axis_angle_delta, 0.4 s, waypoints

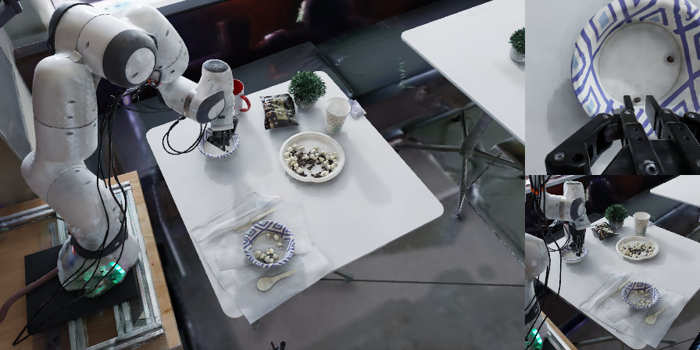R 412 271 40, -1 0 -100, 84 54 0, 21. Camera 219 -604 1115, 21 54 -82, 93 -36 0

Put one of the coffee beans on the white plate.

position: 0.2 0.4 -2.4; rotation: -0.04 -0.20 -0.98 1.6; gripper: 2.2
